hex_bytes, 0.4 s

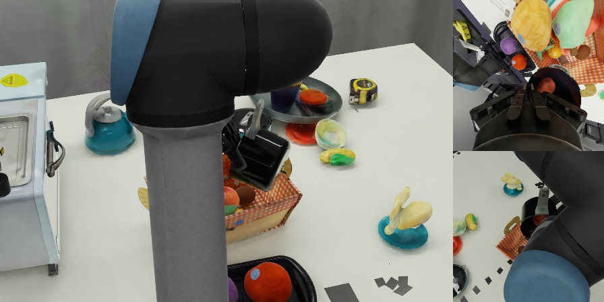R 21 710 896, 50 71 -50, 28 41 87, 8. Camera 915, 0 61 79, 100 0 0

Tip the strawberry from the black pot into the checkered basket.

89684582987D6DD843FFF
